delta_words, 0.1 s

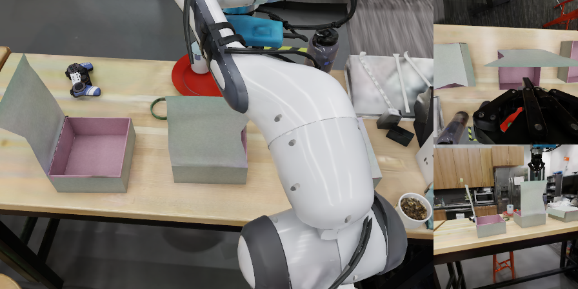R 28 573 584, -4 99 -9, -100 -3 4, 0. Camera 941, 0 81 58, 100 0 0

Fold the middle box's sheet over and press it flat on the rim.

R left 19 down 2 near 44 tipaway 2 tipright 2 open 1
